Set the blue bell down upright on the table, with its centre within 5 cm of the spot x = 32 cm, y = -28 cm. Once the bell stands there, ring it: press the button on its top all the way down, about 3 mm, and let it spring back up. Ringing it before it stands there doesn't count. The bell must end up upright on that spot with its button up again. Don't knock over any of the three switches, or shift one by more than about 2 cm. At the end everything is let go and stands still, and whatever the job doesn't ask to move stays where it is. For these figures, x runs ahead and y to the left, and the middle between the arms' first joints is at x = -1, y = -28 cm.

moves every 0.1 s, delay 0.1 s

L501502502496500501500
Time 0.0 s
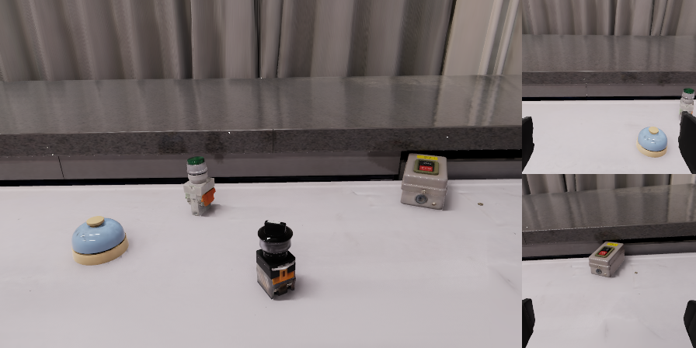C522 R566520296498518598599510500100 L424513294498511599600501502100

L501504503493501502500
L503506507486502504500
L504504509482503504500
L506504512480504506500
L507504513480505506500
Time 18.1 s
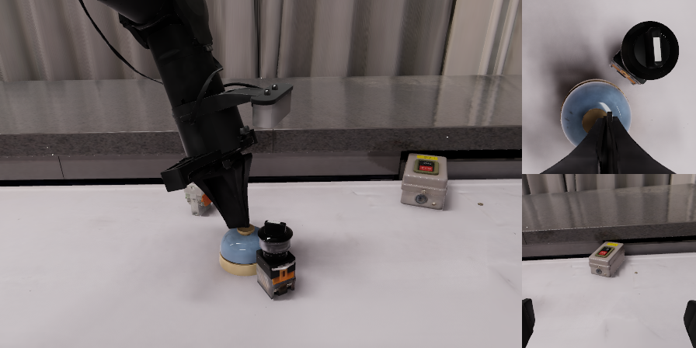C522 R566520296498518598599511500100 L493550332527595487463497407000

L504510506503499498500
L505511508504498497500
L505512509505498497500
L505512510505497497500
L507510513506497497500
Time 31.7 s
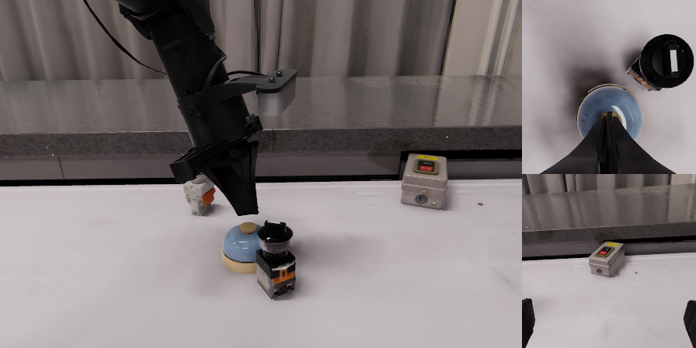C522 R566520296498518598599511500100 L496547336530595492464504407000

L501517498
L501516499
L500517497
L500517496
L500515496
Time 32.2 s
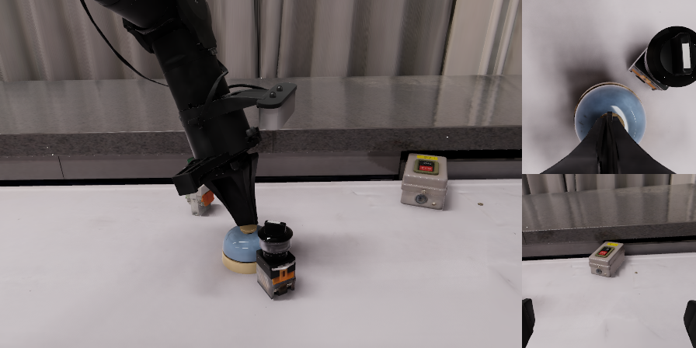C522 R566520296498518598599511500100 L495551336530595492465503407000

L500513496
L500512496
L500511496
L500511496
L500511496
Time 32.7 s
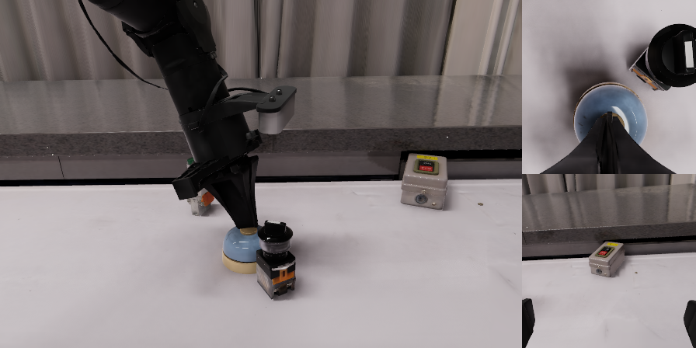C522 R566520296498518598599511500100 L495551336530595492464504407000

L500510496
L500510495
L500510495
L501496497499501500500
L502482498500501499500
L494469497503500497500
L486457495505500496500
L476456493505501496540
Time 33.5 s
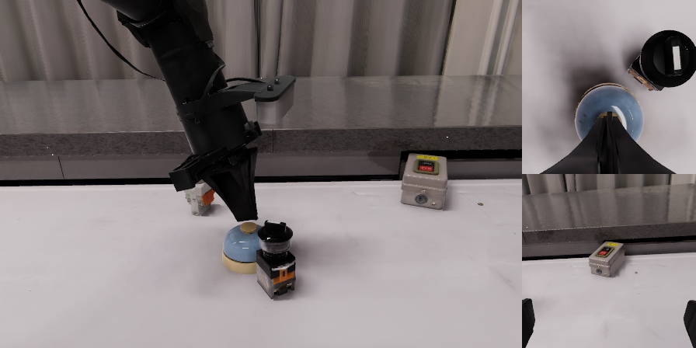C522 R566520296498518598599511500100 L495547335532595494464506407000

L468461492504501496540
L477476493502500497540
L489488495501500498540
L499496497500500499540
L502498498499501499539
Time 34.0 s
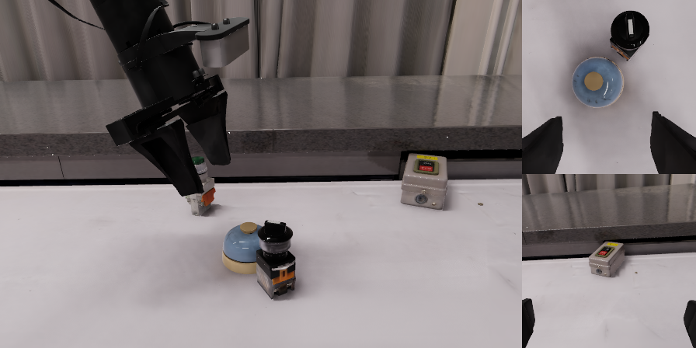C522 R566520296498518598599511500100 L486535334535594499464512407069

L502498499500500499523
L502497498500500499508
L502498499
L502498499
hold
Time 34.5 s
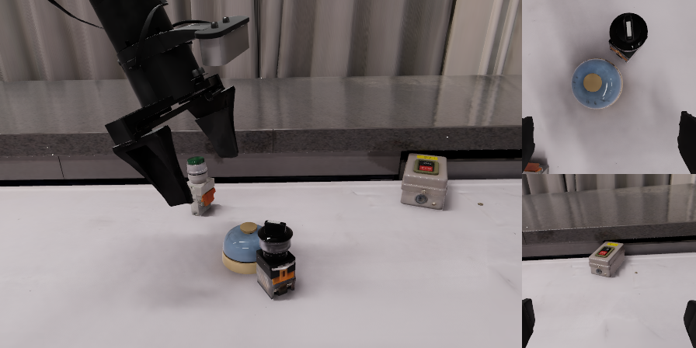C522 R566520296498518598599511500100 L486535333535594499465512407099

hold
hold
hold
hold
hold
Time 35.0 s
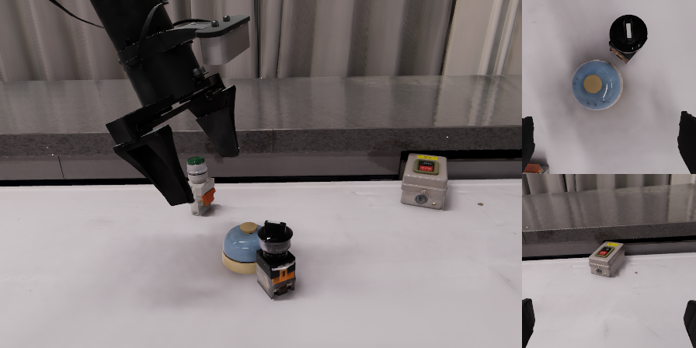C522 R566520296498518598599511500100 L486535333535594499464512407099

hold
hold
hold
hold
hold
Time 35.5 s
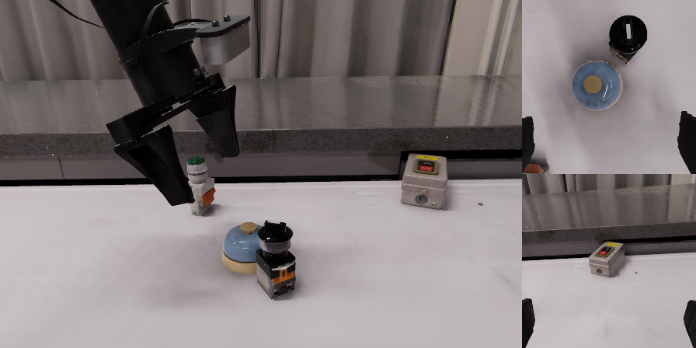C522 R566520296498518598599511500100 L486535333535594499464512407099

hold
hold
hold
hold
hold
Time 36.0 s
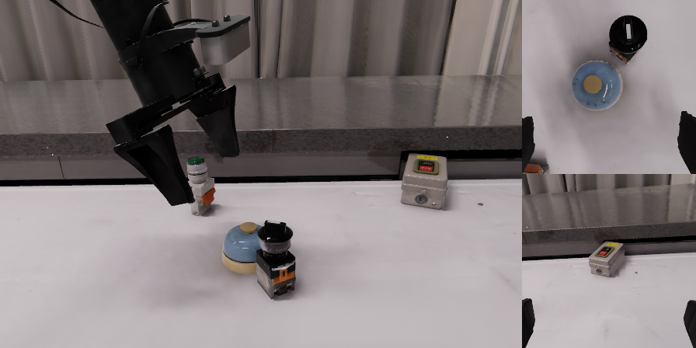C522 R566520296498518598599511500100 L486535333535594499464512407099

done
